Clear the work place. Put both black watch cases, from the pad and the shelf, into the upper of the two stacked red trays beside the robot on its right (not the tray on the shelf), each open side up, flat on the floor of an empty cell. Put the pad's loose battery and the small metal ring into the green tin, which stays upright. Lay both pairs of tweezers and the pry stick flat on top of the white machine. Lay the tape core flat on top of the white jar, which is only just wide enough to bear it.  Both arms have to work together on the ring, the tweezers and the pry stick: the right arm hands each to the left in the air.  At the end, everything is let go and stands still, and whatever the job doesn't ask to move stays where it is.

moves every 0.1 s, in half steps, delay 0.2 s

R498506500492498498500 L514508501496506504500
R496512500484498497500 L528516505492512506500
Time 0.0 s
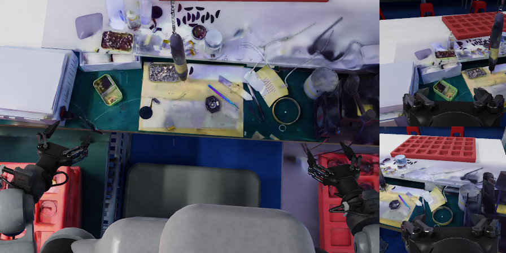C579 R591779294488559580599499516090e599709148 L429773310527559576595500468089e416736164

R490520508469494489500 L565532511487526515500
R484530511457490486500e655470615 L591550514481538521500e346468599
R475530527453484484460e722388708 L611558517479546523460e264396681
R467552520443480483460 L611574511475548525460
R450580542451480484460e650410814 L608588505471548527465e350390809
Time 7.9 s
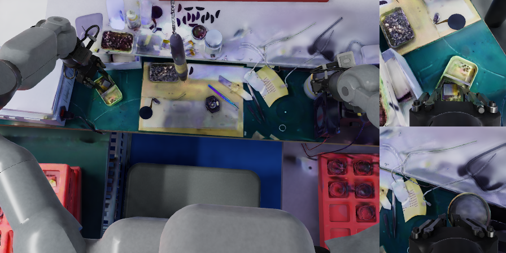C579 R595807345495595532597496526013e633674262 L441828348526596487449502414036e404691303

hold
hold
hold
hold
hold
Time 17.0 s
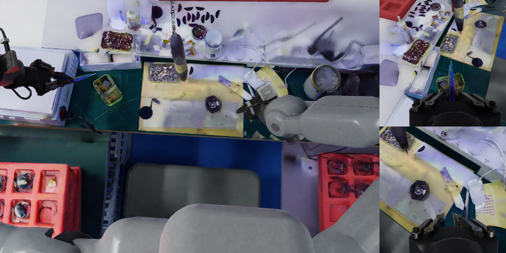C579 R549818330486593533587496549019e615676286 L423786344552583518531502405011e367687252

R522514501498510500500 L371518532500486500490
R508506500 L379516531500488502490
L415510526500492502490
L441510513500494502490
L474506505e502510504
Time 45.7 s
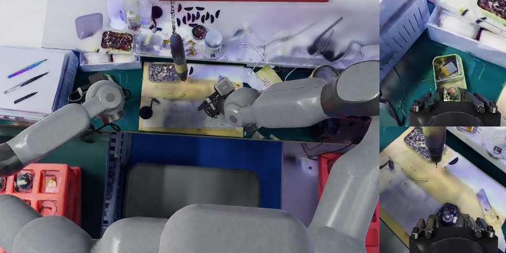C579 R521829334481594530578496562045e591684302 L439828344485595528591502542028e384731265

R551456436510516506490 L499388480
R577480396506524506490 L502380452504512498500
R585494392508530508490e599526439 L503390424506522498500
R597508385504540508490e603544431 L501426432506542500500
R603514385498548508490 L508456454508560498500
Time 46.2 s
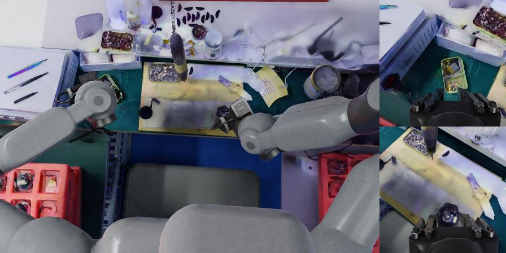C579 R531820322482590540586494552045e603681295 L438806337486595529592502538028e377722260

R604520399496554508490 L500476462508562498500
R606522411494560506490 L496482466508560500500
R603526421492564504490 L496484466506560500512
R597526434492564504490e566546409 L496482466506560500512
R597528436492562504490e567540395 L493482468508558500508
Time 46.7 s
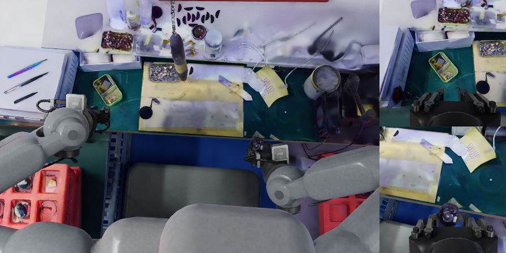C579 R557824299497589546600500507045e624691278 L442795327507592539599499485030e366703244

R605528435492566506490 L493484468508558500500
R611530427492558504490 L493486468506556502500
R617530425494552500490 L491488472506554502500
R620532416492542498490e544496368 L491490482504536500500
R618532415492530498490e536486362 L488492493502520500500
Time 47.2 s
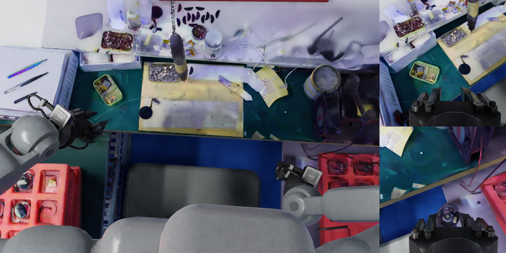C579 R582831283515592537589503455045e638697254 L445790318531588535575501433039e364689232

R624532408494524496490 L494496498502510500500
R620532406494516494490 L492498502
R614530409494512494490 L496498502
R608528415494510496490
R581520436494506496490
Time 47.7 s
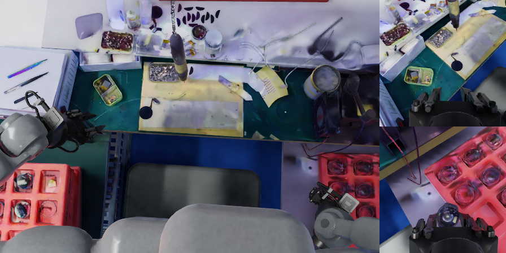C579 R608839262523593528579499439045e644694227 L444789316536588532564502423039e364685229

R558512455498506496490
R525506483
R514502489
hold
hold
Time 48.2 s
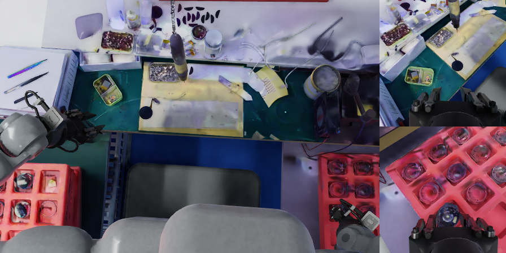C579 R622843251525594525577496436045e645690216 L444789316536588532564502423039e364685229

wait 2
R502504498500508498490
R500510496500516498490
R494516496498508500490
R494518500
R498520500
R498522498
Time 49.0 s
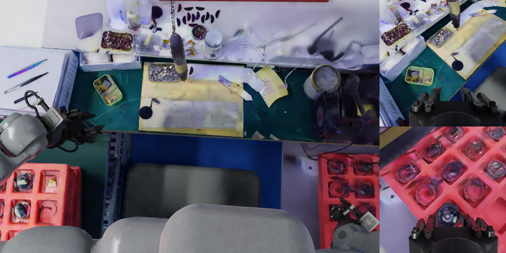C579 R623845250528593523571496430045e645692222 L444789316536588532564502423039e364685229

R496518498
R498516498
R498508500500498500514
R498504500500498500506
R498500500
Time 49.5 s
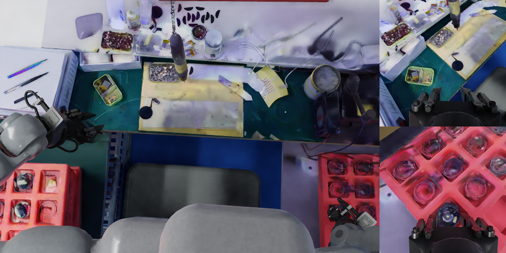C579 R623849250528593523571496430046e644695229 L444789316536588532564502423039e364685229

Re502500490
hold
hold
hold
hold
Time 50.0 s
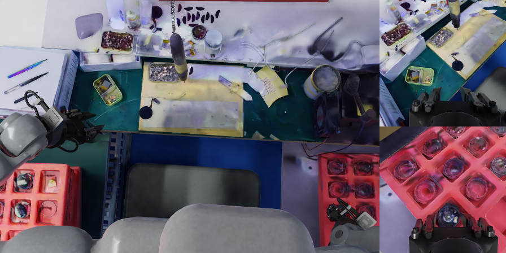C579 R623849250527593523572496431051e644696229 L444789316536588532564502423039e364685229

hold
hold
hold
R500482500
R500464500
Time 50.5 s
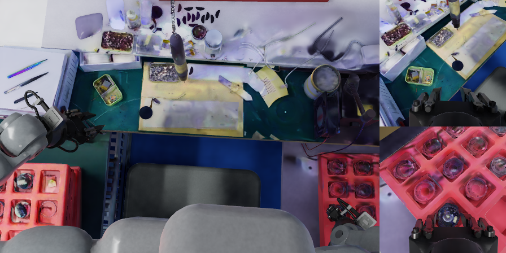C579 R623849250528593523572496431051e644695227 L444789316536588532564502423039e364685229

R491430514502492502500
R479404527504480504500
R466418552512466503507
R457444564514452503507
R443462561510444506505
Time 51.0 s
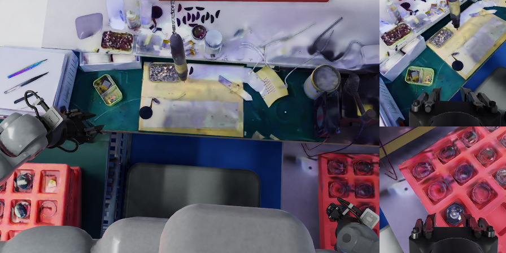C579 R618835253521594527582498443052e643687205 L444789316536588532564502423039e364685229

R441464563508442508500
R441464563508440508500
R443462569510442506500
R443464567510442506511
R441464569512440505511
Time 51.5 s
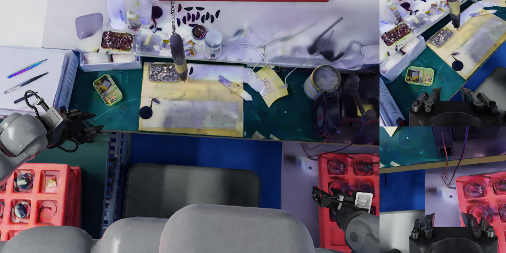C579 R601825270496591540600507494057e641682197 L444789316536588532564502423039e364685229

R436462579510442504507
R426460589510442504500
R415454610512452503500
R415456614508464502500
R407454618508476502500
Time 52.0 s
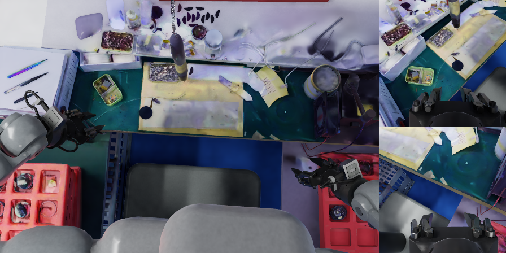C579 R584815288471588538588510546067e643686205 L444789316536588532564502423039e364685229

R409454622508486498500
R407456616506492498500
R403454619506496498500
R405458616506496496500
R403456619506496498500
